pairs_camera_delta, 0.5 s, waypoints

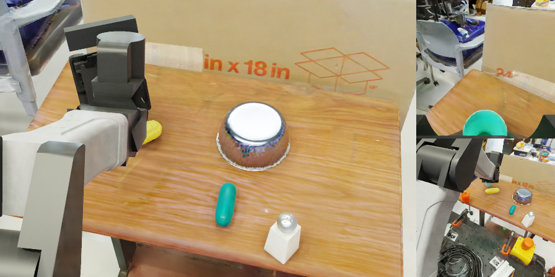R -154 -66 818, -30 -40 86, 94 -24 22, 46. Camera 639, 0 -64 -77

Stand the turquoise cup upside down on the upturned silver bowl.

position x=+1 y=-14 z=-18 rotation rx=+1.8 ry=+0.1 rz=-0.1 grip=-6
